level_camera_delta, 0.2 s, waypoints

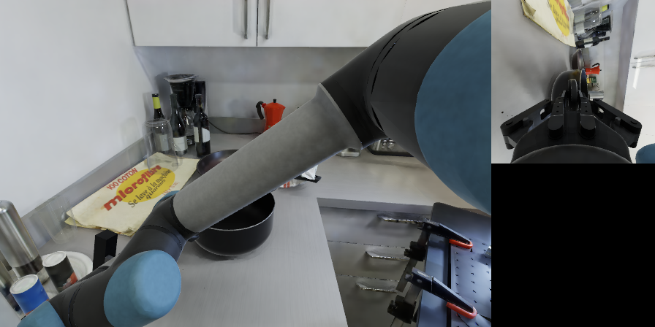R -156 395 424, 28 28 92, 21 -95 22, 24. Camera 921, 0 45 90, 100 0 0

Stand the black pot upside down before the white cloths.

R498475499500500501476
